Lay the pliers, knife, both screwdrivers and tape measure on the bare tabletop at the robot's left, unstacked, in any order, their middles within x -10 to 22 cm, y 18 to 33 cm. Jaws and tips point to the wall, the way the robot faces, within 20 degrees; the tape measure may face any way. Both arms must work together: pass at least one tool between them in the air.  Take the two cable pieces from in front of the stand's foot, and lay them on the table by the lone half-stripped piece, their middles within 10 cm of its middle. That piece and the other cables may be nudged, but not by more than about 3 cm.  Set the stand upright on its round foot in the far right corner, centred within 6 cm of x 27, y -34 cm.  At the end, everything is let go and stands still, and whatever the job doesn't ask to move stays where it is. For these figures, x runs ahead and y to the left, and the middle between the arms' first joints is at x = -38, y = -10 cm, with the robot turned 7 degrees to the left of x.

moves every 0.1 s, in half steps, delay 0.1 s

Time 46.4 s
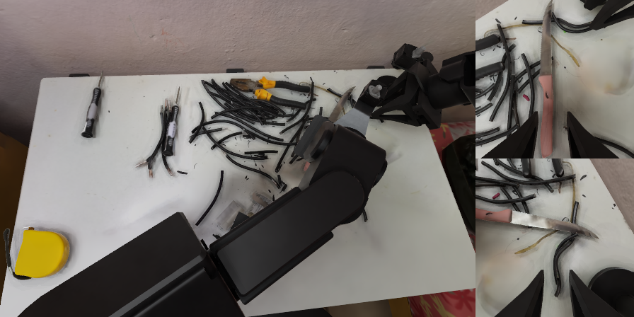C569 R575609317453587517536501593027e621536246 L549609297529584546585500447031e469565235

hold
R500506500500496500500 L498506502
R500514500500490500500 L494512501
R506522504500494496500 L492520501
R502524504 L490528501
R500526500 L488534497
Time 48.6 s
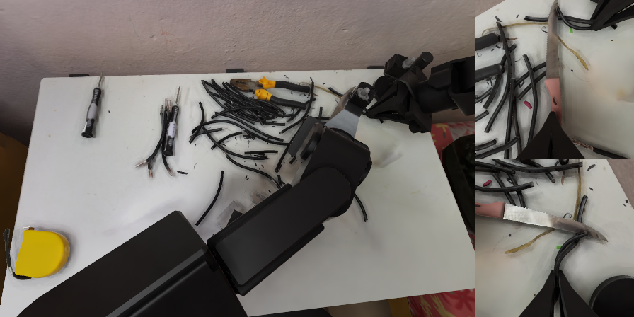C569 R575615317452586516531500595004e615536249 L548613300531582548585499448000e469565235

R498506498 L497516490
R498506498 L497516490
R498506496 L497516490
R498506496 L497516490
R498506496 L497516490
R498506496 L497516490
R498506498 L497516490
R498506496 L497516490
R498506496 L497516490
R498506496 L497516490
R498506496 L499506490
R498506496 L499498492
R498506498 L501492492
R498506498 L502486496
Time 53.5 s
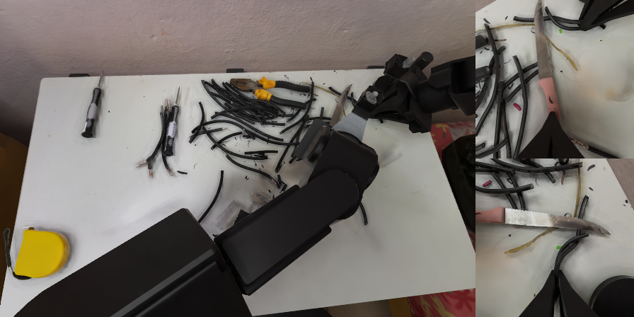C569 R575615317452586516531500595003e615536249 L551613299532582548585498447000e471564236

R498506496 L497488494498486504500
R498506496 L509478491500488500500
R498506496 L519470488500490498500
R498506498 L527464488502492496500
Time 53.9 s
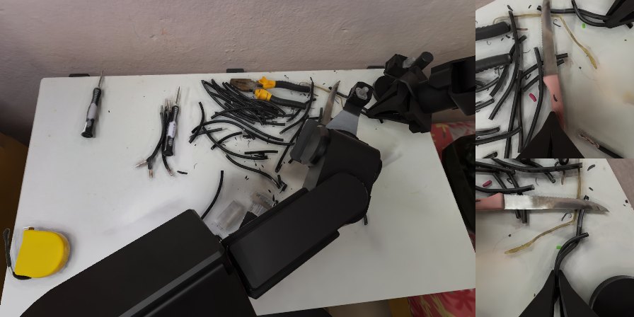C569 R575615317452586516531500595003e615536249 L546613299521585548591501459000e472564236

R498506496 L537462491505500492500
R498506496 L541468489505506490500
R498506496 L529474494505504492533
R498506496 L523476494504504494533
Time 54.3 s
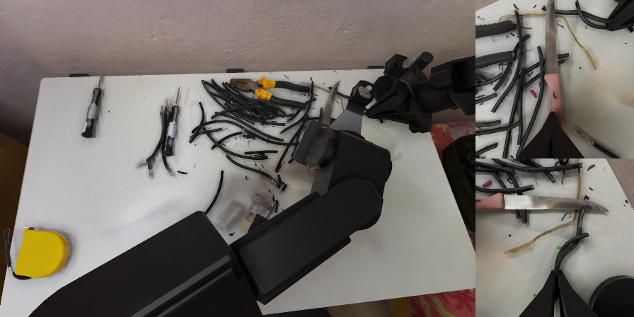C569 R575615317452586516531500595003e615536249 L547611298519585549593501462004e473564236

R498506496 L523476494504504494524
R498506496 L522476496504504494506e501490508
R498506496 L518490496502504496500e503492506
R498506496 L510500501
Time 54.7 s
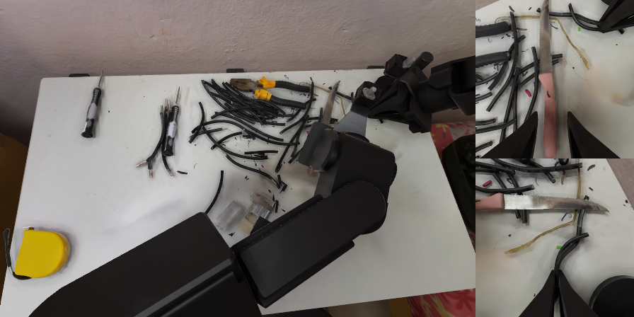C569 R575615317452586516531500595003e615536249 L549611297521585549592499461032e473564236

R498506496 L503502506
R498506496 L501508506
R498506496 L501514506
R498506498 L498520504
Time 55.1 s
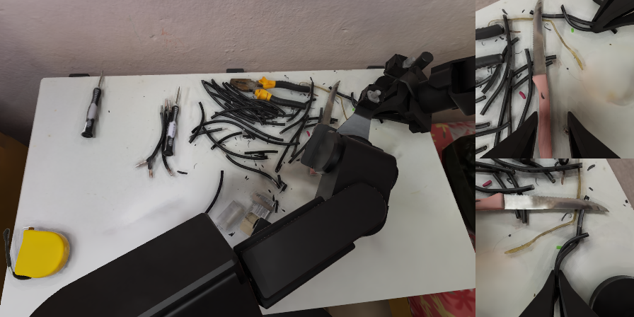C569 R575615317452586516531500595003e615536249 L550611297523583550591500459032e474564236

R498506496 L498522500
R498506496 L496524500
R498506496 L498518500
R498506496 L498512500
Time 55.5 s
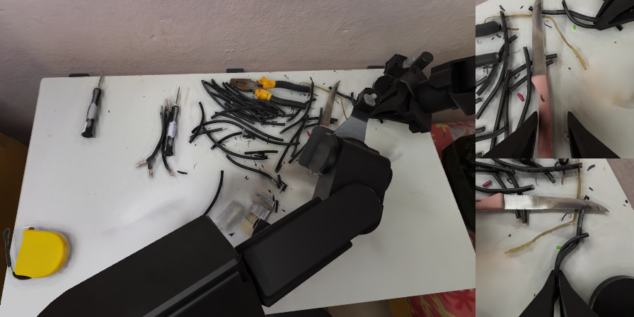C569 R575615317452586516531500595003e615536249 L550614298522583551591500459032e474564236

R498506496 L500506500
R498506496 L500506500
R498506496 L498506500
R498506496 L500504500
R498506496
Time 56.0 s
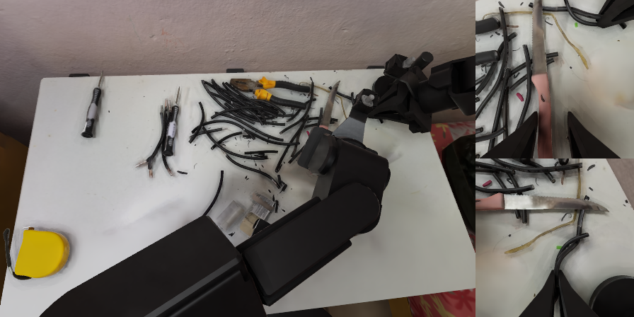C569 R575615317452586516531500595003e615536249 L550614298522584550592500460032e475564236

R498506496
R498506496
R498506496
R498506496
R498506496
R498506496
R498506496 L496502500
R498506496 L494502501
R498506496 L494504501
R498506496 L492504503
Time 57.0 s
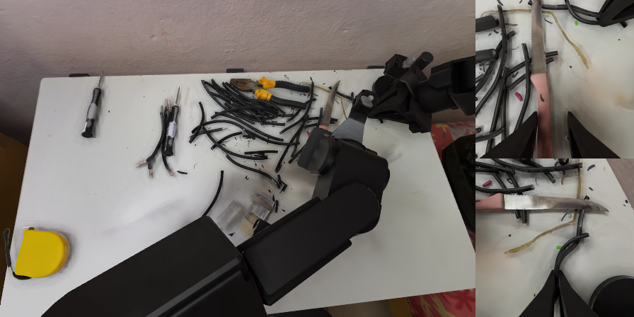C569 R575615317452586516531500595003e615536249 L550615298522584550592500460032e475565236

R498506496 L492504501500498500495
R498506496 L492502503500498500495
R498506496 L494502503500498500492
R498506496 L492504501500500500495
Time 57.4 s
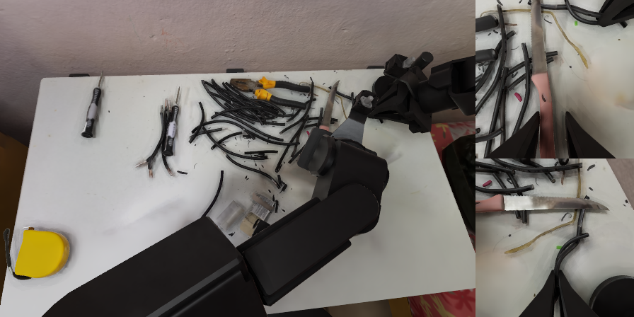C569 R575615317452586516531500595003e615536249 L550615298523583550592499460027e475565236

R498506496 L494504501500500500492
R498506496 L498502500500500500495e498492506
R498506496 L498502500500500500494e497490508
R498506496
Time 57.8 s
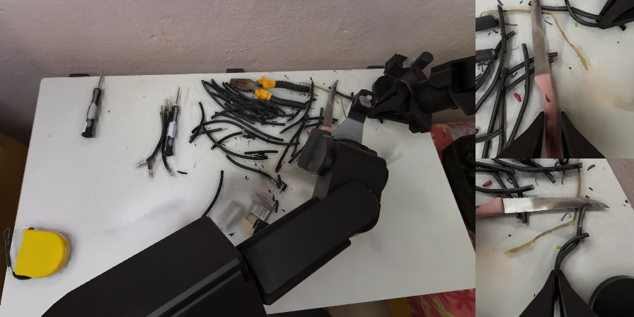C569 R575615317452586516531500595003e615536249 L550615298523583550592498461018e475564236

R498506496 L498500500500500502494
R498506496 L498500500500500502495
R498506496 L500500500500502502493
R498506496 L500502500500500500495
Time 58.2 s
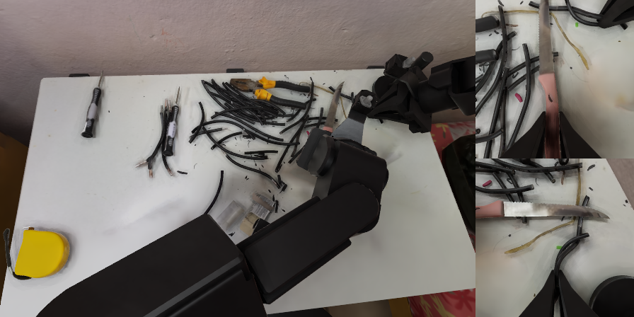C569 R575615317452586516531500595003e615536249 L550615298523583551592499460014e475564236

R498506496 L498500500500500500505
R498506496
R498506496
R498506496
R498506496
R498506496
R498506496
R498506496
R498506496
R498506496
R498506496
R498506496
R498506496
R498506496
R498506496
R498506496
R498506498 L496488496
R498506496 L497476492
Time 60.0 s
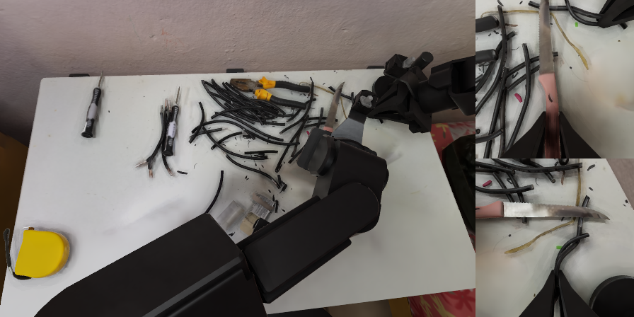C569 R575615317452586516531500595003e615536249 L550615298523583550592499460014e474564237

R498506496 L492458479
R498506496 L488440475
R498506496 L475430462506504497500
R498506496 L464426455506504495500
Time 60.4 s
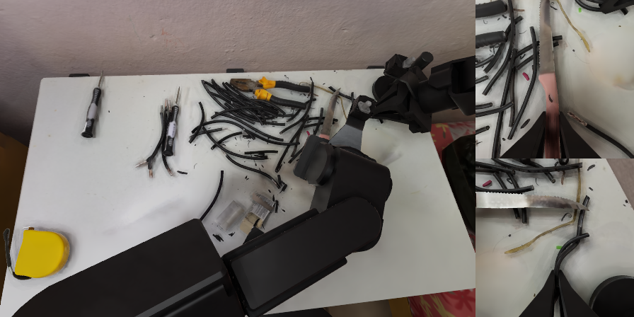C569 R575615317452586516531500595003e615536249 L546611291520586547592500461014e468563236

R497490494 L430436448508500495500
R497476490 L408446444508498495500
R498458478 L395466439504496494500
R504448470 L391484435502492494500
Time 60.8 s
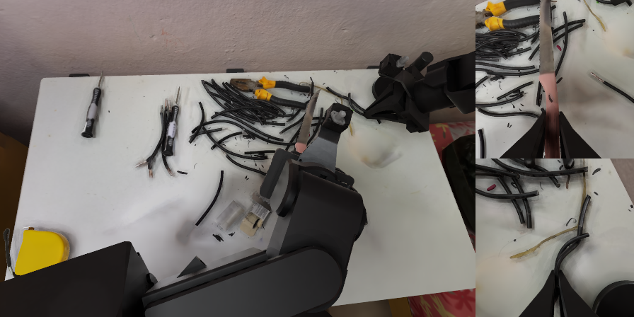C569 R572613316454588514531501595003e617536248 L529603282519584550593501464014e451563233

R511456445504508502497 L393492433502490496500
R500466424504516502497 L393488439504490496500e400516419
R482484382501516506497 L392486443504492494500e401510411
R473486371503522506497 L388488443501488492500
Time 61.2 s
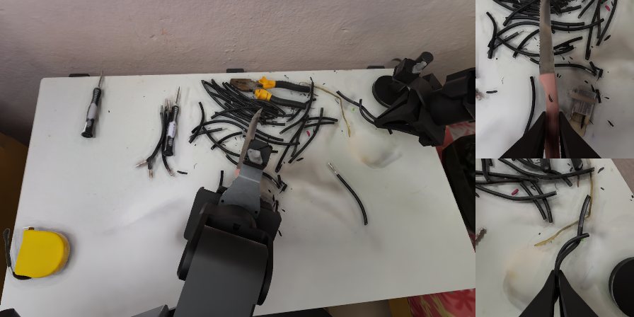C569 R573609306457588520543500590003e630538237 L505604270514585552596502471014e430564220

R472486383504516504497 L382484448502486496500
R474486402503512506497e544526425 L384480452506486495500
R484494449503506506497e522522456 L386484446504488494500
R500506480 L382486446504488498500
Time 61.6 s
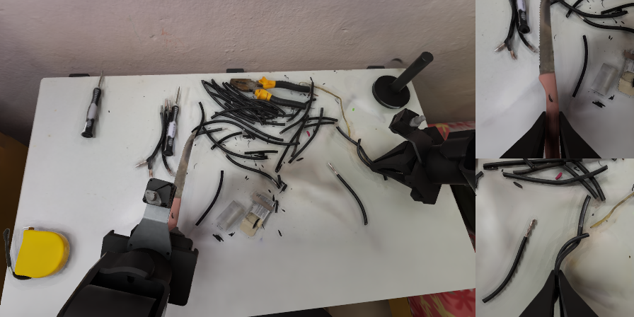C569 R568611286459588525554502584003e640544223 L480605258511585552598500480014e410561201

R514508505 L387484454506486499500e429454392
R515512509 L393486457504486498500e439448395
R516518505 L424504468504490498500
R510520501 L449514486506494500500
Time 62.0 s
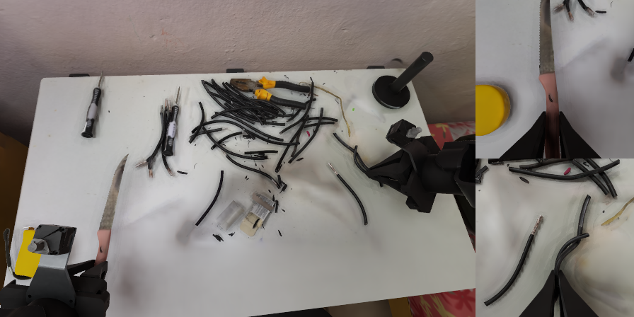C569 R568613286458587527555500584003e641546221 L458607248507585552599500488014e397552181

R504512498500500500522 L482524499
R504504498500500500522 L490528505
R506500500500500500516 L493524511
R506500500 L501520510
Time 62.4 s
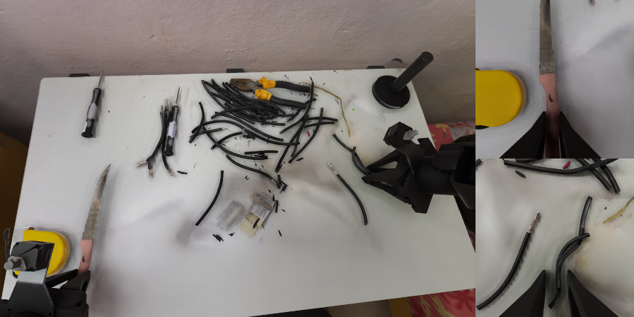C569 R568615286458587527554500584023e640547221 L453612246506584553599500489014e394550176

R506500500 L501520506
R506500500 L501520506
R506500500 L500514506502498500518
R506500500 L503502508502498498518
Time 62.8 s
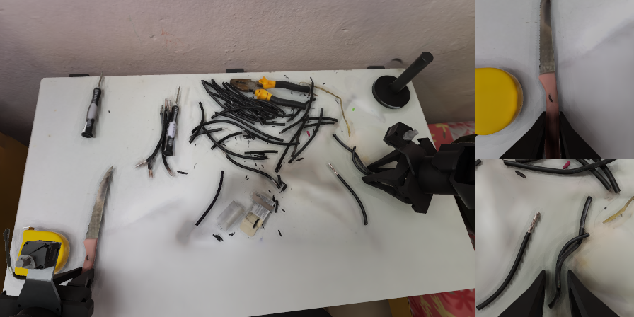C569 R568615286458587527554500584023e640547221 L453615246506584554599500489017e395552176

R506500500 L501500506502498498512
R506502500 L498500506
R504502498 L498500504
R504502498 L498502504
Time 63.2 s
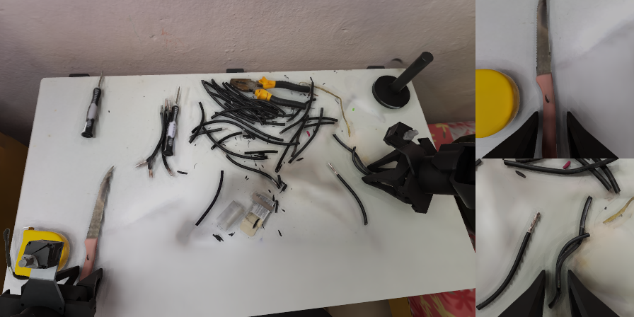C569 R568615286458587527554500584023e640547221 L454615246507584554599499489031e396552176

R504502498 L498502504
L498502504
L498502504
hold
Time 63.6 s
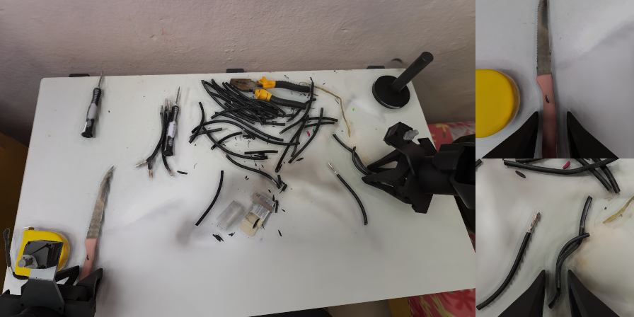C569 R568615286458587527554500584023e640547221 L454615246507584554599499489031e396552176

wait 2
R501480508 L497482508
R501458516 L495462516
R490428527 L502428526
R479400538506500502500 L513398537506502499500
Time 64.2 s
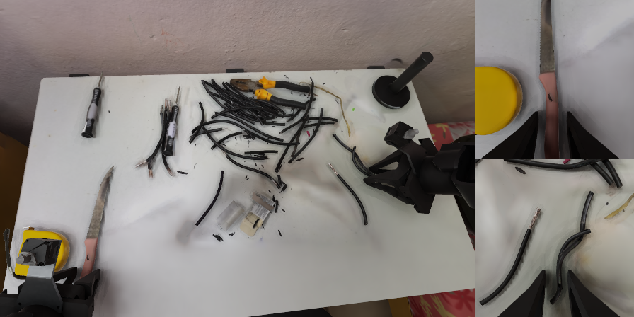C569 R569614285460588524555503583023e640547222 L453615246505586551600499491031e396552177

R440410575512496505505 L542406580512506499500
R409442599513490507505 L561436609514506499500
R386474613513482511521 L580472623506502500500
R386484613513476513520 L572492620499500510500
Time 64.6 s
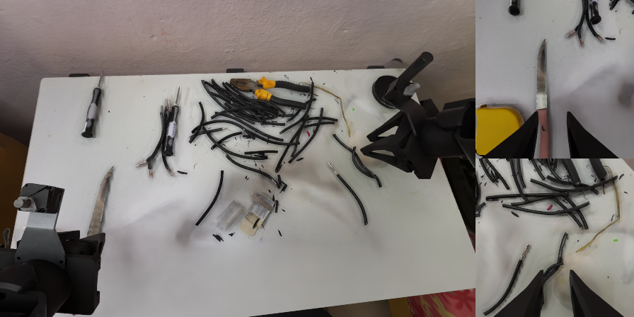C569 R560604298457586526551500586032e633545231 L459603260505585552600500491031e400554189

R414494617511480509527 L558492627499498514495e580526619
R424494622511482507518e374474592 L549490629499496514495e583514611
R431496607507486507521e375468580 L552494623499496512492
R436496589505490508513 L546488624501498516495
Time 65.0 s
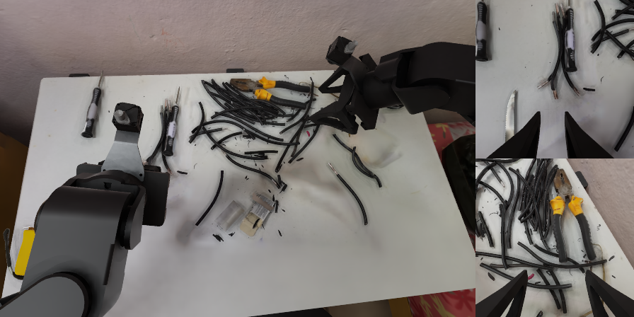C569 R542605317445581523534496594065e612544247 L473605282498587548599507492025e417561211

R467506559504496502507 L532500599501498512500
R493516536 L522510576501498510500
R499508516 L505524537500498506500
R493494509 L494524520
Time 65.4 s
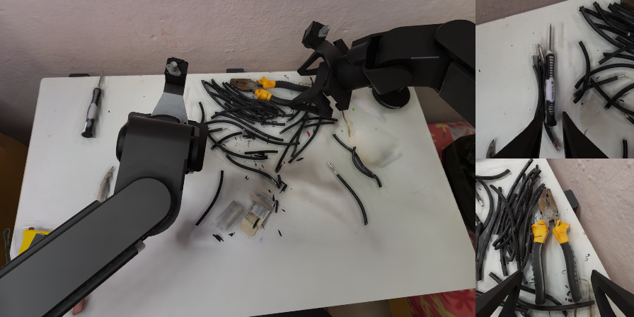C569 R537610326443579522532496595074e596540255 L480608298491588547599514493021e430560224

R477478508 L495508510
R475476508504496502500 L500498504
R473476508506496502500 L506492502
R475476508504496502500 L508492501
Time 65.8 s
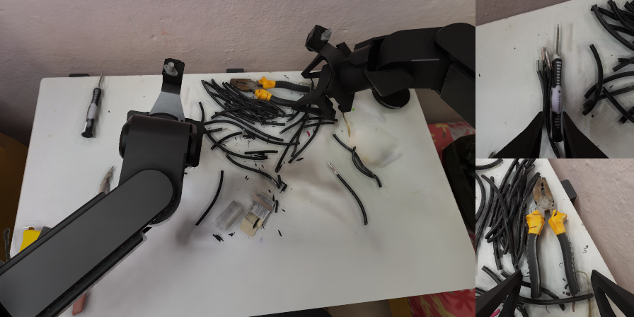C569 R538611326444580523533497594074e596540255 L478611300489587547599515494021e431560225

R478478504504496500500 L508492501
R483482507 L508492501
R490490501 L508492503
R498496500 L506492502
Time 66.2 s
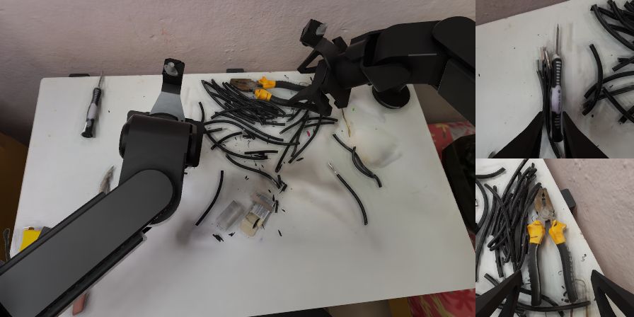C569 R536609327444579523532495595074e595539256 L479611300489587547599515494021e431560225

L506492502
R498496500 L504492502
L504492502
L502496500
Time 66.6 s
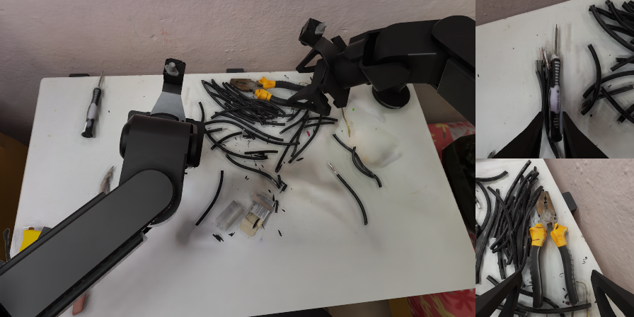C569 R535608327443579523531495595074e595539256 L479610300490587548599515494021e431560225

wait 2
R504500502
R504502502
R506502502
R504500502
R504508500500498500500 L500500496
R504514500 L502500494
R508522501 L501502492500502502500
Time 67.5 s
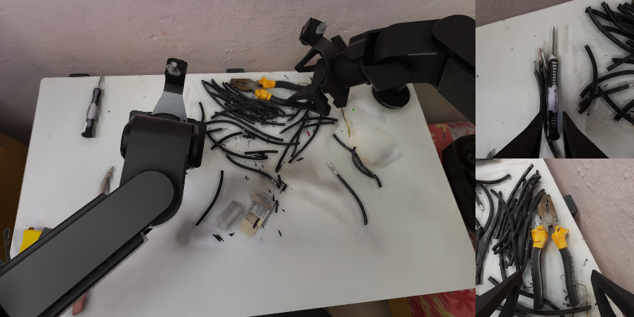C569 R535608327442578523531495595074e595539256 L480610300491587548599514493021e431560225

R498524496498498498500 L501502490
R492524495 L499502492
R492524497 L498504496
R496522500 L496510496
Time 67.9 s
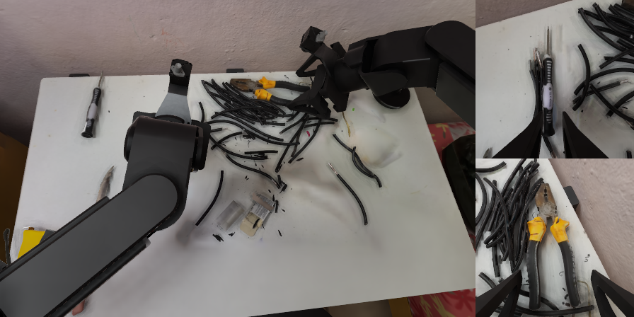C569 R536612327442578523530495595074e592539257 L481609299491587548599514492021e431560225

R498522500 L496514496
R498516500 L494520496
R496508498 L493524493
R494504498 L491530491
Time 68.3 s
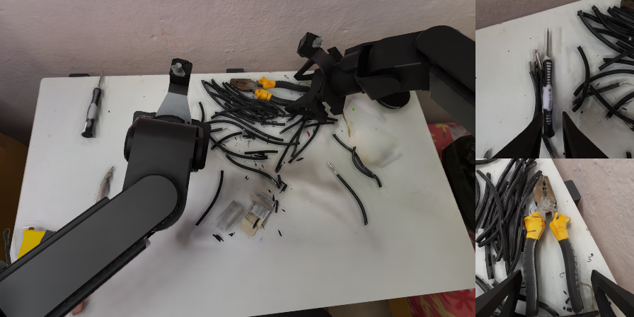C569 R536614327442579523530495595074e589539257 L481609300492587549599514492021e431561225

R494504498 L489530493
R494504498 L488530495
R494504498 L490530495
R494504498 L495532494
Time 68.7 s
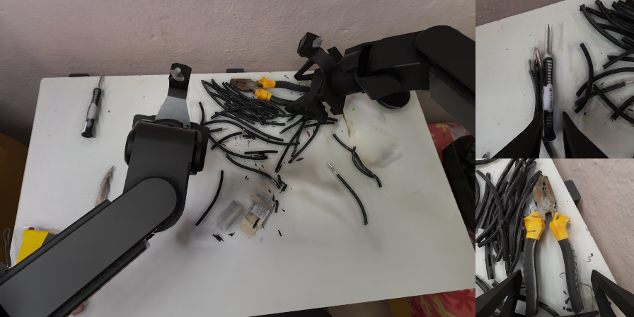C569 R536614327442579523530495595075e589539257 L481611300491586550599515492021e431561224

R494504498 L497532492
L497526492
R500504498 L495520494
R500504498 L495518494
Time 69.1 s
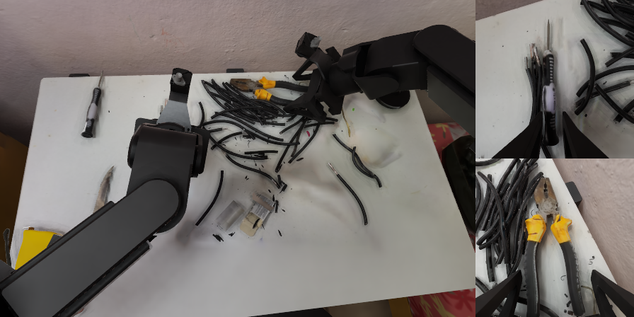C569 R535614327442579522530495595075e589539257 L481613299491586550599515492021e432562224

L495518494
L494516496
L494516496
L494514496
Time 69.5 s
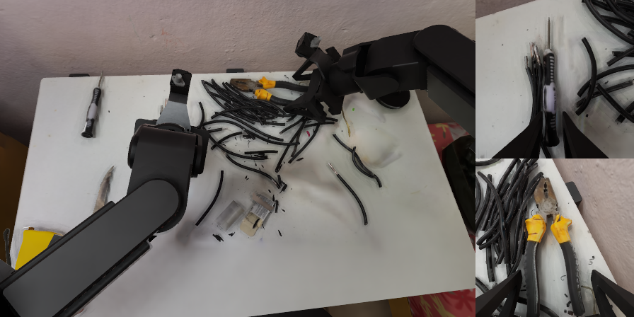C569 R535614327442579522530495595075e589539257 L480614299491587549599515492021e432562224

L498508496
L498504498
L498504498
L498504498
L498504498
L500504498
L498504498
hold
L500504498
L498504498
hold
R500500500500500500491
R500500500500500500491
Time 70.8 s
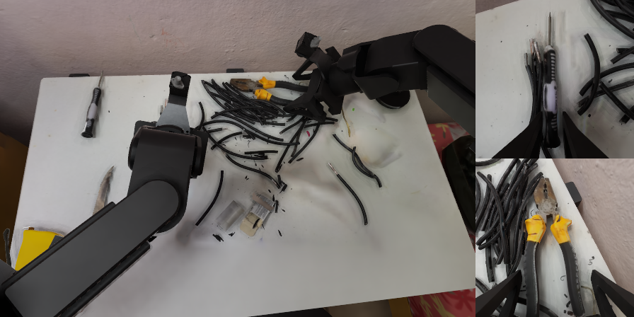C569 R535614327442579522530495595073e588539257 L480615299490587548599515492021e432563224

R502500500500500500488 L500504498500500500495
R504500500500500500494 L498504498500500500495
R506500500500500500492 L496504498500500500492
R506500500500500500495 L494504498498500500494
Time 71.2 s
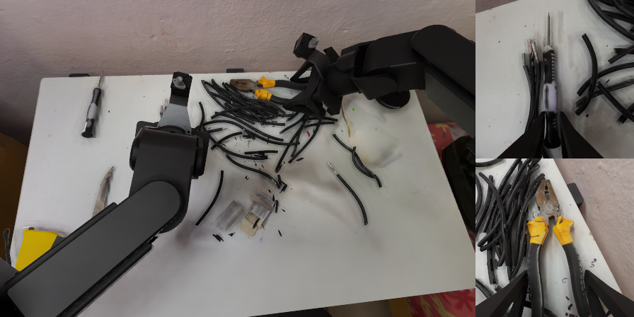C569 R534614327442579522529495596060e588539257 L481615299491587549599515492015e432563224

R506502500500500500460 L492504497498498500493
R506502500500500500460 L492504499500498500493
R506502500500502500460 L494502500500500502495
R506502500 L496504498498500502495
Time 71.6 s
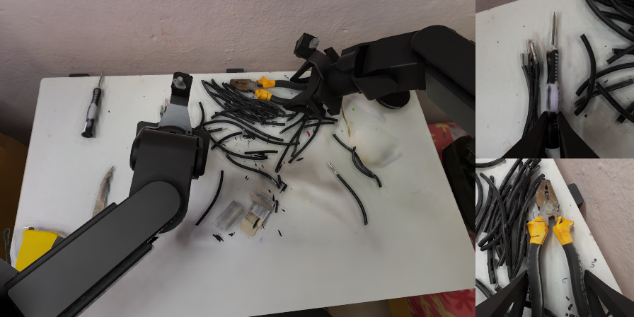C569 R534614327442578522529495596059e588539257 L481615299491587549599514492013e432563223

R504500500 L496502500500500502505
hold
hold
R496490502 L500482506
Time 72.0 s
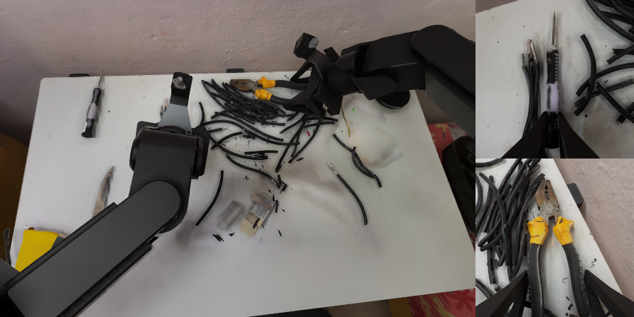C569 R534614327442578522529495596059e588539257 L481615299491587549599514492013e432563224

R492480505 L499462514
R491464507 L499434518
R491450507 L498410520
R492428499503498506490 L466412525510502497500
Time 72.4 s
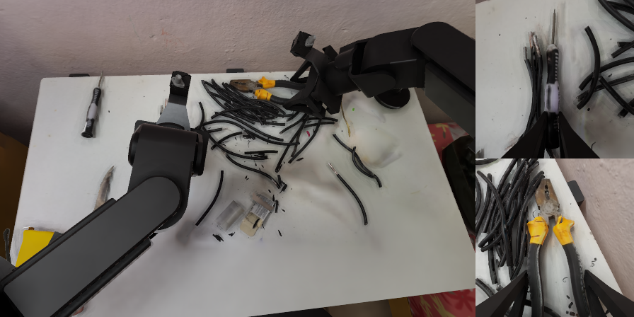C569 R534613326445581521530495595059e589538257 L480613297489590543599515493013e431561224

R494410496503498508490 L438428527512500497500
R482418478494500528490 L398458518510494499500
R471436465482506543490 L386470517510494499500
R466458451474508548490 L410486515508496499500
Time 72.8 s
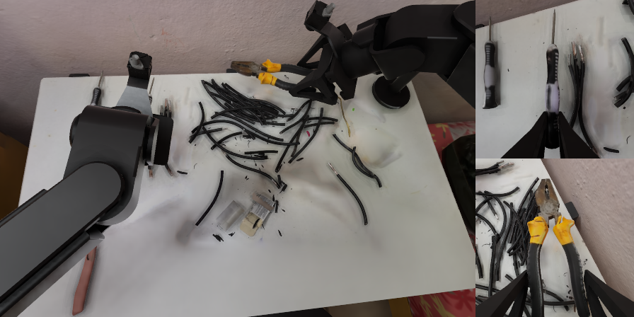C569 R533600324438577518532503595059e598539255 L465607299489589545599516494013e422556221

R470466445472508552490 L439510507506496499500
R474460450474510552490 L475520506e498516482
R474456452474512550490 L498516506
R472454450474510550490 L505506512
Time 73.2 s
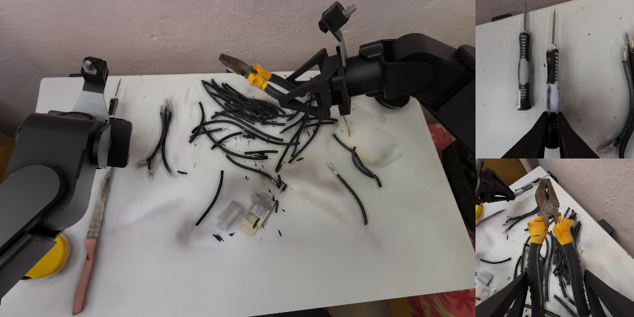C569 R526595314417554509533537587059e603550248 L453612299487588546599517497013e416556216

R470452445476508552490 L513502515504502496500
R472452446476510550490e513570441 L511502515504502496500
R474450446474510550490e509570437 L509504513
R468444445473510556490 L509500509504500496518
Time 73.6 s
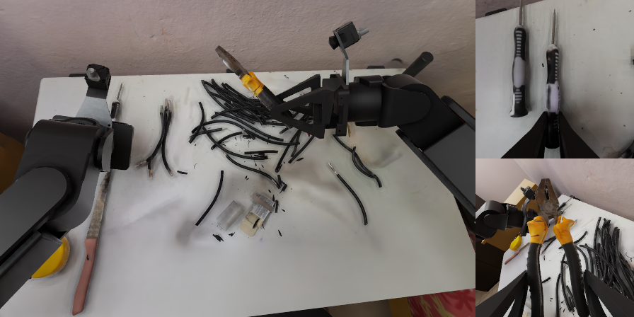C569 R520590303404526508524565572059e606562238 L453615300487588547599516496013e418558215

R464444445478508552490 L510500505502500498518
R459440442477508554490 L512498503500500498512
R500500500500500500490 L500500500500500500500
R500500500500500500490 L500500500
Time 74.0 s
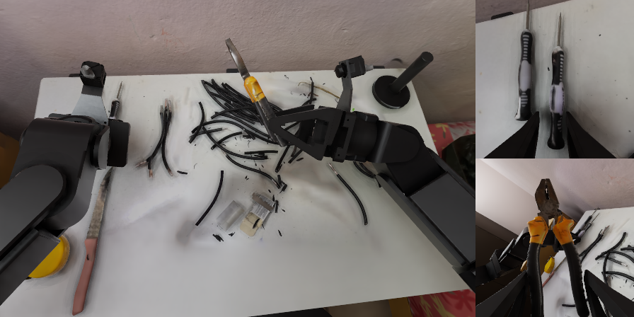C569 R515587293401501512508581558059e606573228 L451615301487587548599516498029e417558215

R510468525493510515490
R502468500503502510490
R500484494
R500480496504500504490
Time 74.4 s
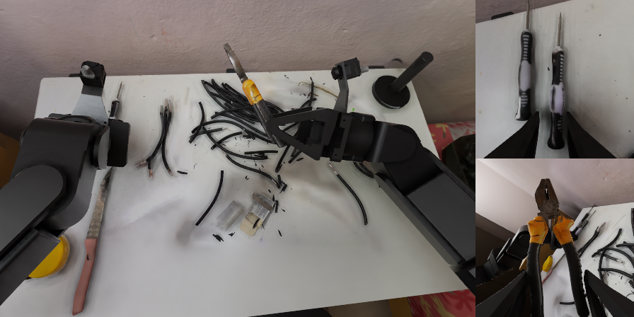C569 R516588296401501514508583555059e606573228 L451615301487587548599516498029e417558215

R500478498505500506490
R500478498505500506490
R502486502
R502490500
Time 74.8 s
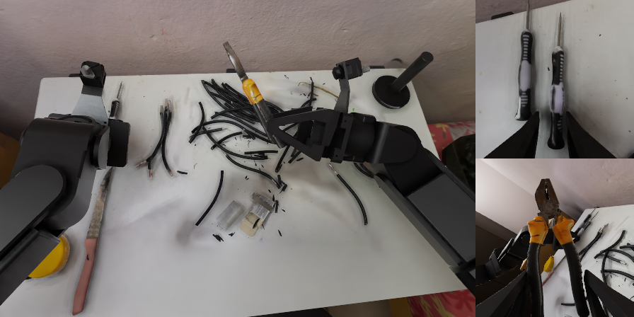C569 R516586295401499514507583556059e606573228 L451615301487587548599516498029e417558215

R502494500
hold
hold
hold
